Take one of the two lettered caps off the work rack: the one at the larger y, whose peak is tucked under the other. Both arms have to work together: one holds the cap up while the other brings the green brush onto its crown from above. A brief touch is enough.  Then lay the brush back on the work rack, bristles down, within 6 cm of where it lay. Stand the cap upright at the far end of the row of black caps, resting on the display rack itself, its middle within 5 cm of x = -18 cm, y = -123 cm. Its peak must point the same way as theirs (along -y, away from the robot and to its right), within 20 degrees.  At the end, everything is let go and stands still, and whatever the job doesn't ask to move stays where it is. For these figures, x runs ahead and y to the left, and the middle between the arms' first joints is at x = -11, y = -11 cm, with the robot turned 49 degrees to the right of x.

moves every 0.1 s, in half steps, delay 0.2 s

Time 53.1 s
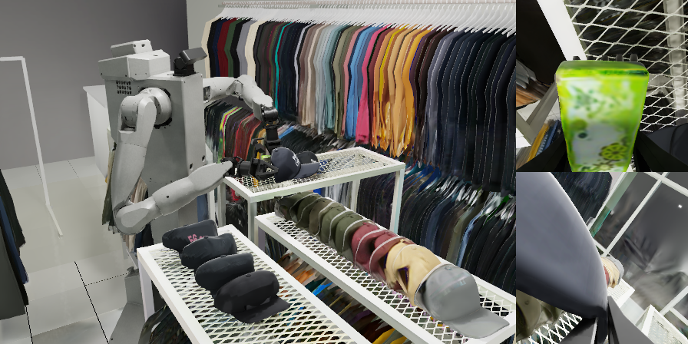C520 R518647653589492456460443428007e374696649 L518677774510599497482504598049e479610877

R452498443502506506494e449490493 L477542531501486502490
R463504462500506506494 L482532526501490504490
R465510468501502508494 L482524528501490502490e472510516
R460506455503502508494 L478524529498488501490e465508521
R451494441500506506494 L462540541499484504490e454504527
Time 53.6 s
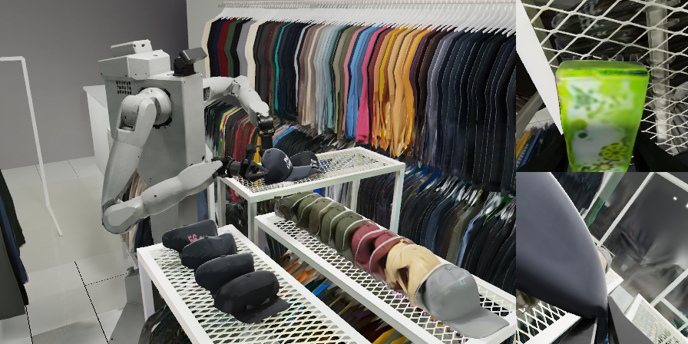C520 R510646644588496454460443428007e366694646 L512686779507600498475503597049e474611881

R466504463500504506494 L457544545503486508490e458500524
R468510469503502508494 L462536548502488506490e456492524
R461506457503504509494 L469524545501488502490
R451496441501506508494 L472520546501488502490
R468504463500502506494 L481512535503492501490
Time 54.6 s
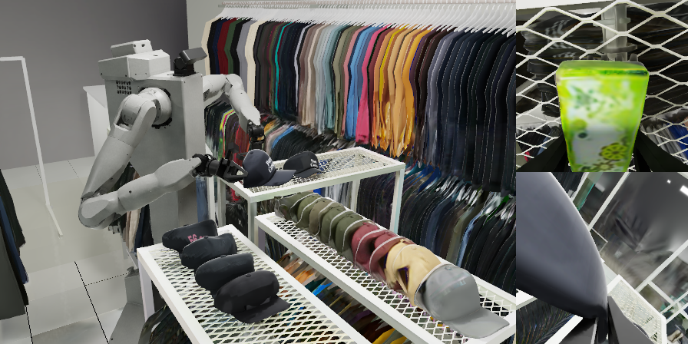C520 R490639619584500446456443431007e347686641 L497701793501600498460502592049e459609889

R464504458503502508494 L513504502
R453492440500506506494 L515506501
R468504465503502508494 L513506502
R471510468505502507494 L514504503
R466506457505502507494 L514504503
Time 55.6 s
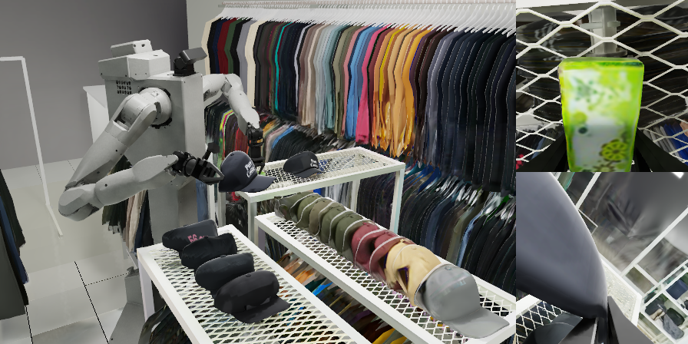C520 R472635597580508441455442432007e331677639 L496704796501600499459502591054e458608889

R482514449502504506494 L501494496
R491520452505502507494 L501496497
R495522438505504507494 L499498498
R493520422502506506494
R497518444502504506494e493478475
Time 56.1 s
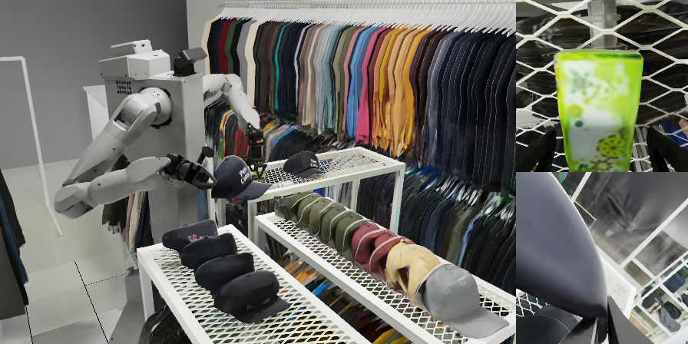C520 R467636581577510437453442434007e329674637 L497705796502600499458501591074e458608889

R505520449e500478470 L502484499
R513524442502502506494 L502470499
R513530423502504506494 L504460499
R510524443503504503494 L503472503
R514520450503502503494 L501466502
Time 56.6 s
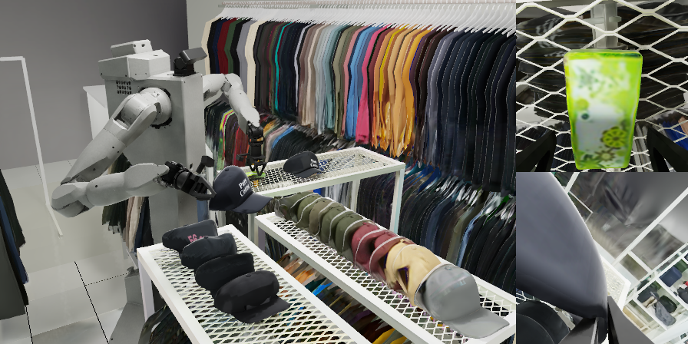C520 R468639568575512434452441435007e330671632 L497701796502600500459501591074e458608890

R520524444 L498452501
R523530428502504506494 L502440499
R514522444501504504494 L505458502
R515518448501502502494 L503458503
R520524442501502504494 L499448503
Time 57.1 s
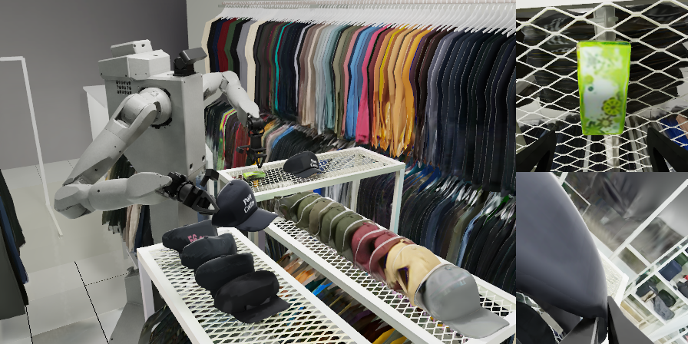C520 R472645554572514432452441436007e335670626 L497691796502600499459501591074e455605891

R521532427504504505494 L502436499e486474507
R515518446 L504456501e491478503
R515514446501504502494 L491484505e494484502
R519522440 L482504509500500506500
R521530429502504506494 L489506506
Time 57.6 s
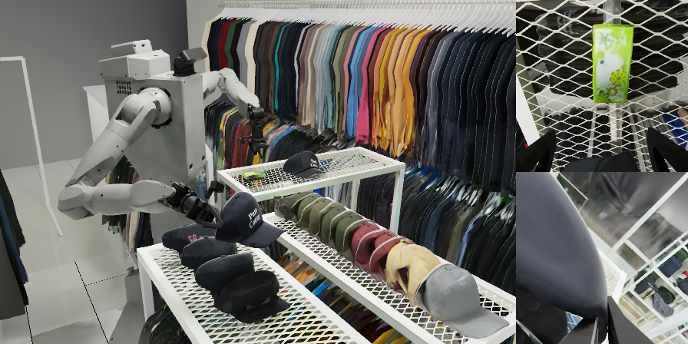C520 R476650541571515431451440436007e341668620 L499679795505600498458503591074e452602892

R511520443503504503494
R515512446503504501494
R519518440
R519528427502504506494
R510518443501504504494
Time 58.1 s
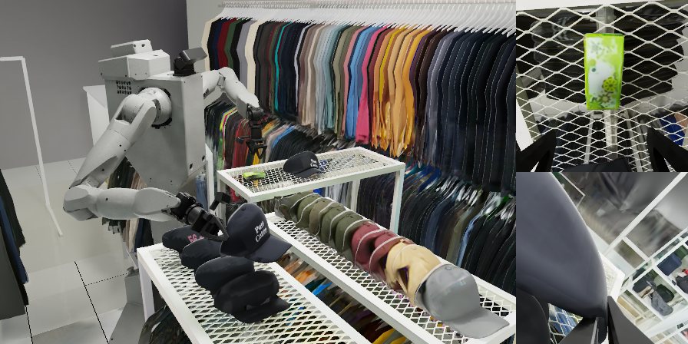C520 R481655528569517430450440437007e348666615 L497680796502600499458502591074e452601892

R511508443501504502494
R518514438
R518524426503504503494
R509516442503504503494
R510510443501504502494
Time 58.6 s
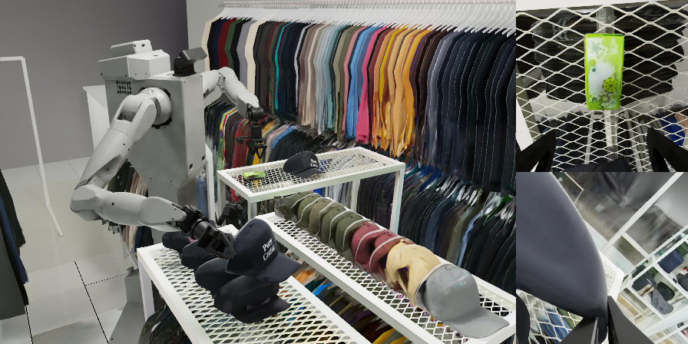C520 R486661514567519429450440437007e357664610 L497680796502600499458502591074e451601892

R516516437
R517528430501504504494
R508518444503506503494
R506508451
R508506457
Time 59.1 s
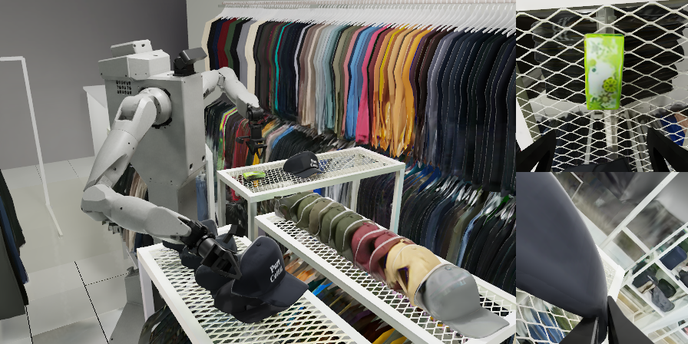C520 R490668500565521427451439438007e368662606 L497680796502600499458502591074e451601892

R505516460501504502494
R501516468
R503512473
R503512478
R500512481
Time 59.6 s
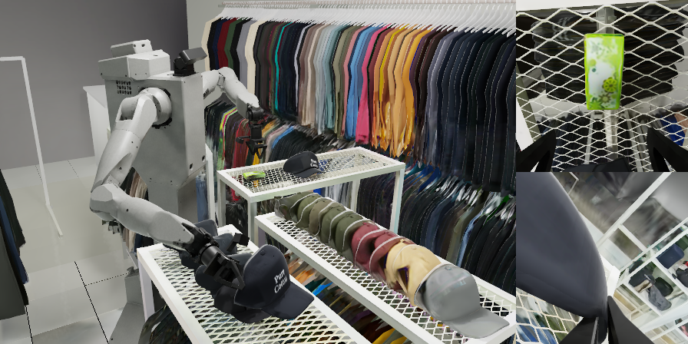C520 R493669492564520426449439439007e376661604 L497680796502600499458502591074e451601892

R498512484
R498512484
R498512482503502503494
R497510486
R497508491
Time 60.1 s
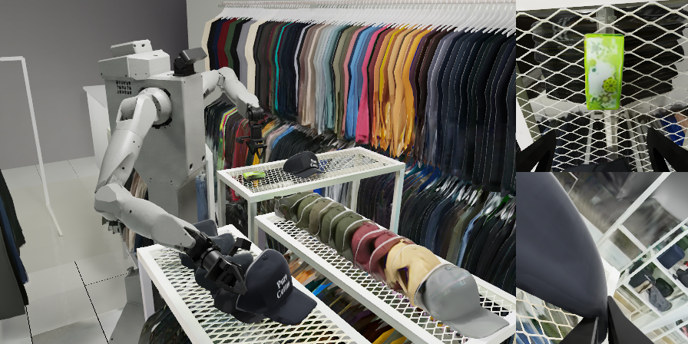C520 R494670488564521426449439439007e380660603 L497680796502600499458502591074e451601892

R494508496
R494508496
R494510496
R494510496
R495506498
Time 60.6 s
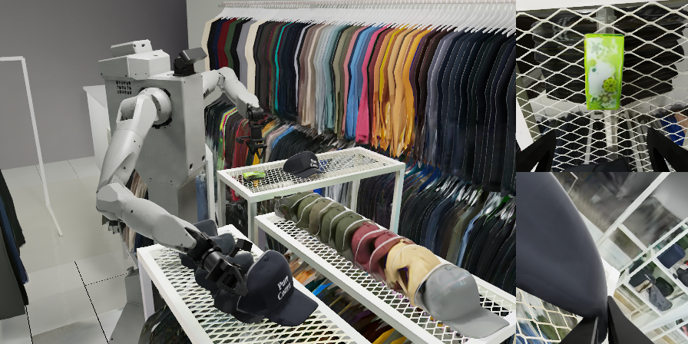C520 R494670487564521426449439439007e381660603 L497680796502600499458502591074e451601892

R497504499
R497504499
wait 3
R504524492
R508546482
R513560476501500497494
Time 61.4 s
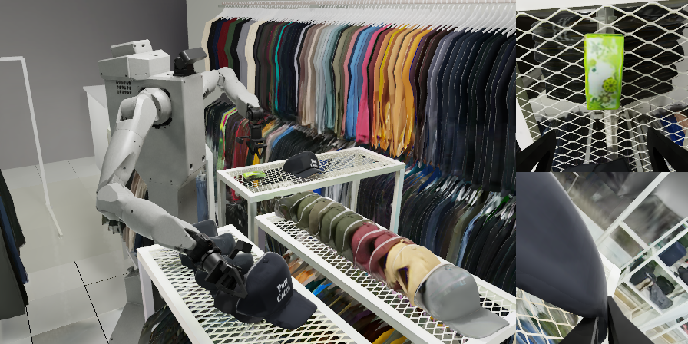C520 R494672486563522426450439439007e384660603 L497680796502600499458502591074e451601892

R518562479
R518556479
R515548478
R512526485
R509518490
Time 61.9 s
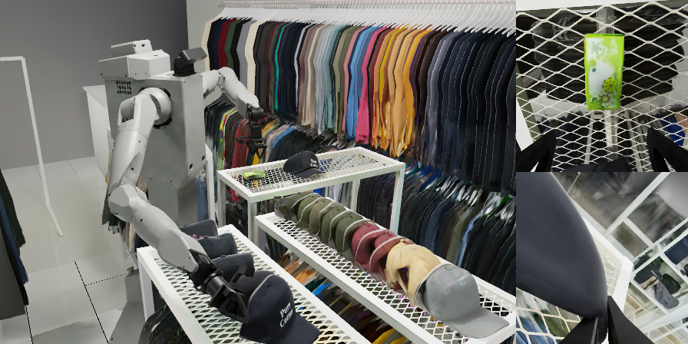C520 R496689481564522426450439439007e393661605 L497680796502600499458502591074e451601892

R509522495
R504514494
R503514497
R504516501
R504510501
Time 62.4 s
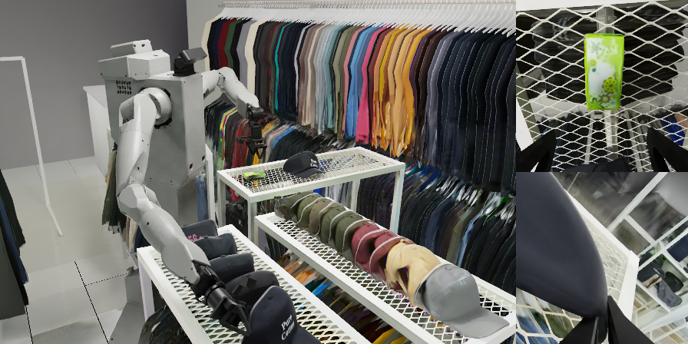C520 R497694479563522426449440439007e400661606 L497680796502600499458502591074e451601892

R505508502499500498540
R503508503499500498540
R503514503503496501540
R505516502503492503520
R502508499503496501507
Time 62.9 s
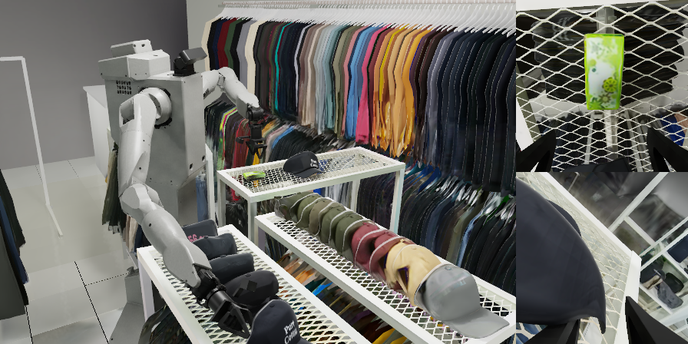C520 R497696479564521426449440439043e402661606 L497680796502600499458502591074e451601892

R504504499503494503500
R503512503506488504500
R502510499506486506500
R499506496505488507500
R498496494501494504500
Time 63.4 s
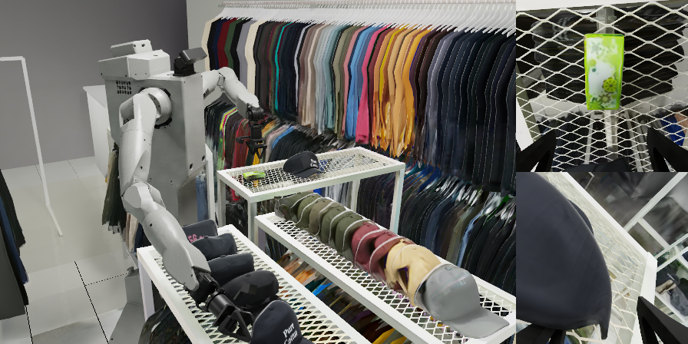C520 R499700481569526433456442432055e404659606 L497680796502600499458502591074e451601892

R498492494
hold
hold
hold
R490500512501494504500
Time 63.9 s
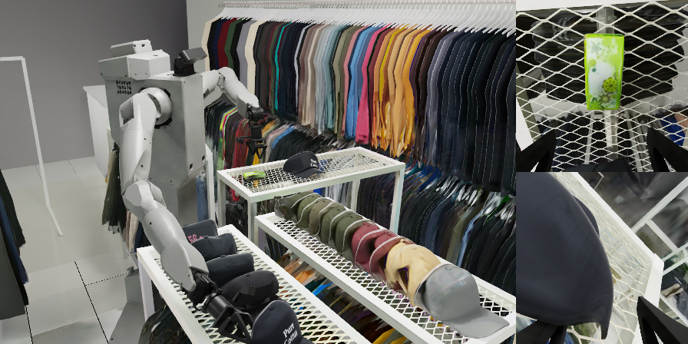C520 R499700480571528436460442430055e404658605 L497680796502600499458502591074e451601892

R478502523505488507500
R467500527505486507500
R457508522505488509500
R459502523505486509500
R465492525505486509500
R457458509503490508500
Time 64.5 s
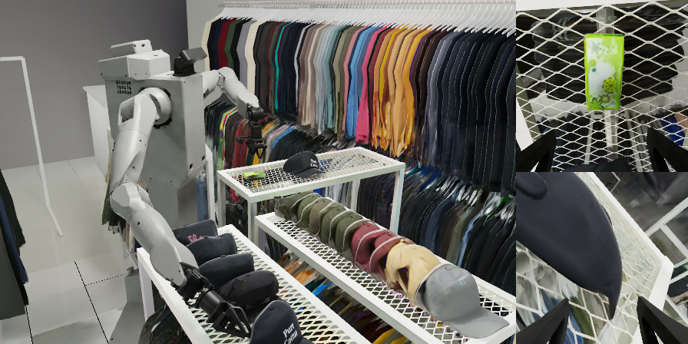C520 R494700486577534445471443423055e392659603 L497680796502600499458502591074e451601892

R449426495502494506500
R444408486499496504500
R444406486499496504500
R466448495
R487488500
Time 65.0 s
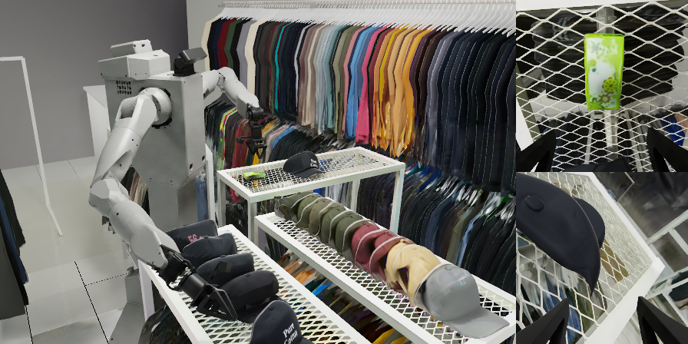C520 R483683487579539452479444420055e376654600 L497680796502600499458502591074e451601892

R501514508
R503514509
R502508506
hold
hold
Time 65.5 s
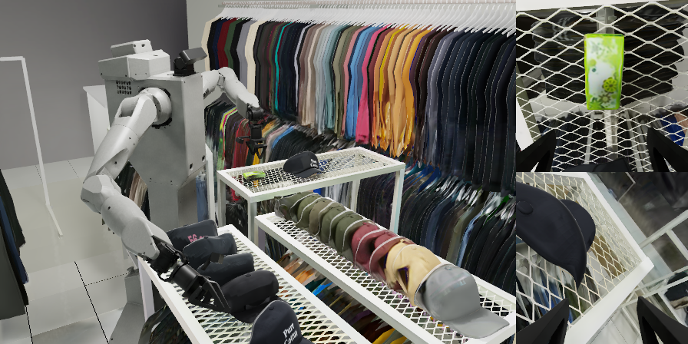C520 R481680486579539452480443420055e372651598 L497680796502600499458502591074e451601892

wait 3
R502510495505506496460
R503516490513514493460
R505528485519522489466
R508528482522524486487
R508528480522526486500
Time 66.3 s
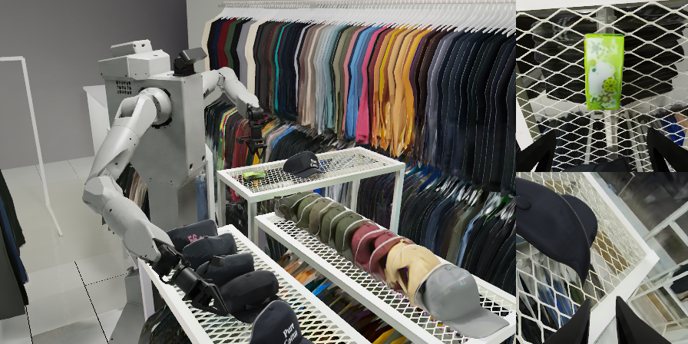C520 R481685485576541450472451418006e375654599 L497680796502600499458502591074e451601892

R508528480522528486500
R510530481524528485500
R510532481524528485500
R514532480521524486500
R516532479517520489500
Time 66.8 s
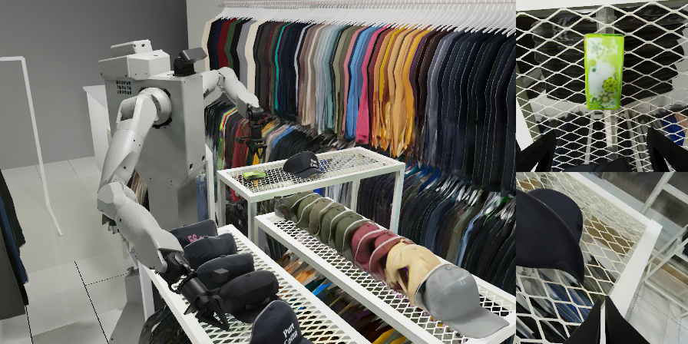C520 R482691481568543441449471419004e384658602 L497680796502600499458502591074e451601892

R518530479514516491500
R517524481510512492500
R514518486507510495500
R509508490503506497500
R507506491503504497500
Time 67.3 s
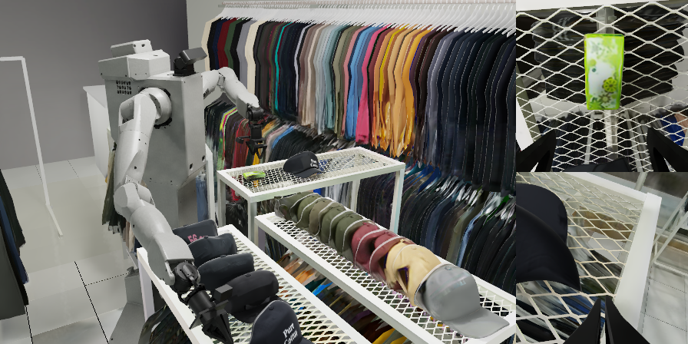C520 R485700476563547438436486425004e398658604 L497680796502600499458502591074e451601892

R505510490504504499500
R505510490504506499500
R508508493
R508508493501504497500
R506512492503506497500
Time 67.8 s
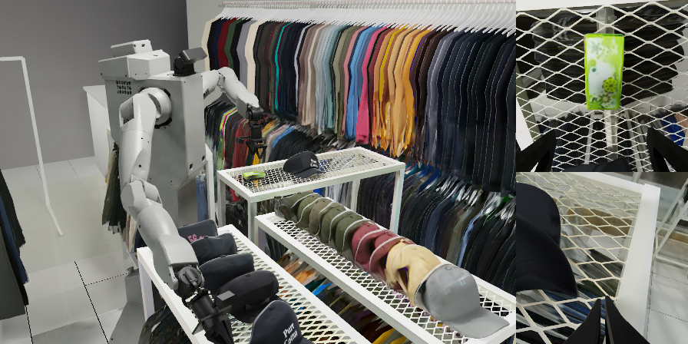C520 R486702474561548437432490427004e405656604 L497680796502600499458502591074e451601892

R504506494
R503500497
R501496497
hold
hold
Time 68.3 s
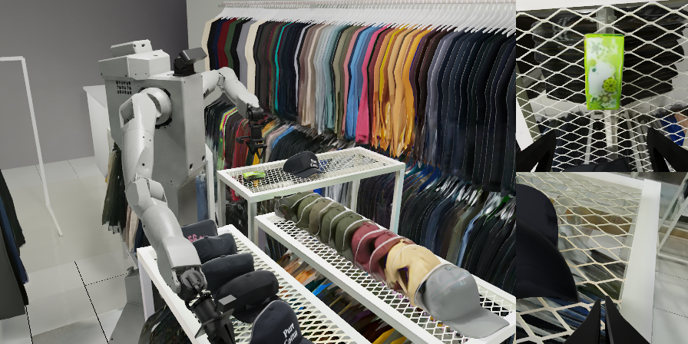C520 R488704473560548436430492429004e409654604 L497680796502600499458502591074e451601892

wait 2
R508500497499504498500
R513504495502506495500
R522506501504508492500
R527504505504508492500
R528504513503502497500
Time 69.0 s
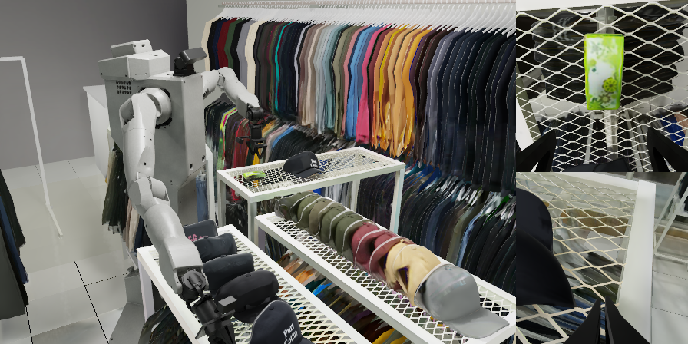C520 R488705472558547434428493431004e412653604 L497680796502600499458502591074e451601892

R524506519504496501500
R516502520505492502500
R511500519508490504500
R506506521508490506500
R503506520509492507500
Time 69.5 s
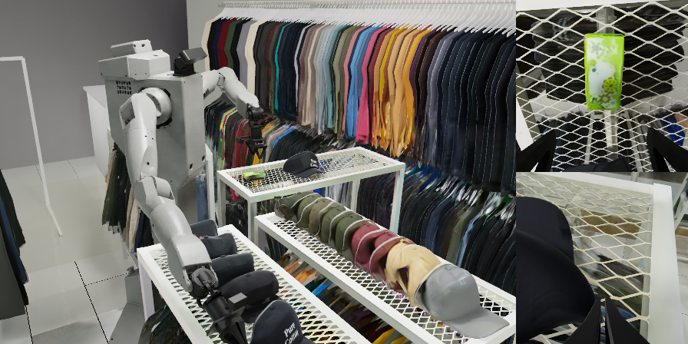C520 R496704476561548437430497429004e415653605 L497680796502600499458502591074e451601892

R501506521509490507500
R504506522508490506500
R503506520508490506500
R502506518508492506500
R503504514506494504500
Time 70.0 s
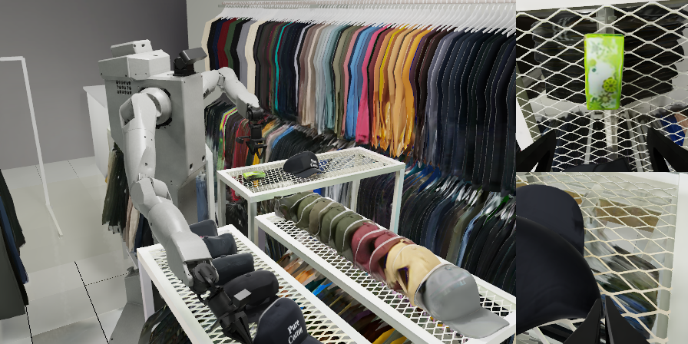C520 R497704481563555446436499424004e412654605 L497680796502600499458502591074e451601892

R503504514506494504500
R504504516506492504500
R504504516506492504500
R499504509503496503500
R497504503
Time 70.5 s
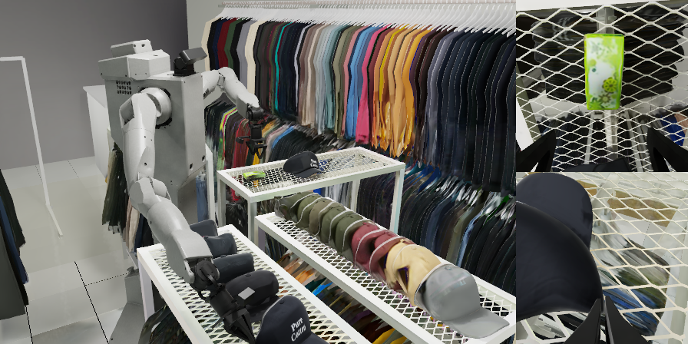C520 R499704484564559452440500420004e411653604 L497680796502600499458502591074e451601892

R498504501
R498504501
hold
R496504501
R499504503
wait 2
R479484495500498500505
R460470489498498501505
R448456487489494500526
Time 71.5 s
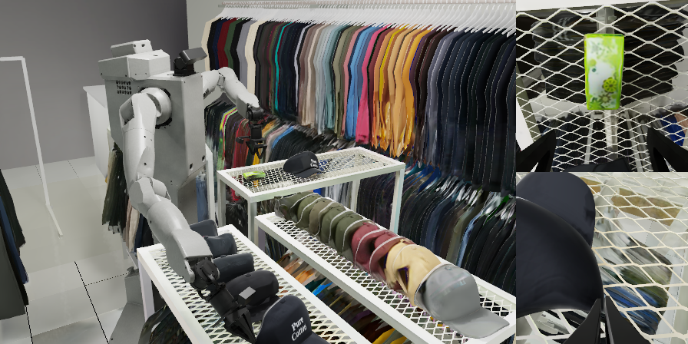C520 R499704485565560453441501419004e410654604 L497680796502600499458502591074e451601892

R459462487487494498525
R464460496484490497514
R477474500489492498500
R477462506484488497518
R475476502487492500518
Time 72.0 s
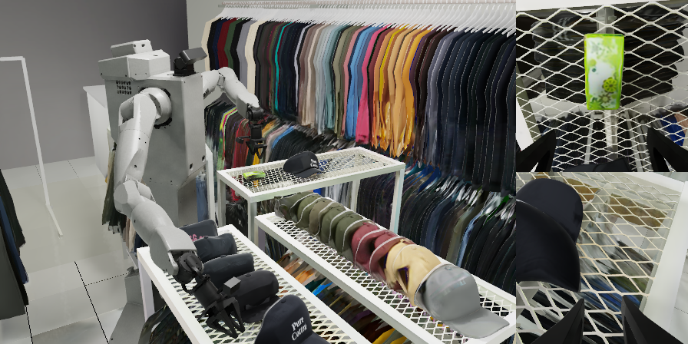C520 R490696484568556453446495416030e397656602 L497680796502600499458502591074e451601892

R469458503480488499510
R475470501487492498500
R474456505482488498513
R478474504487492500513
R474458509482486498508
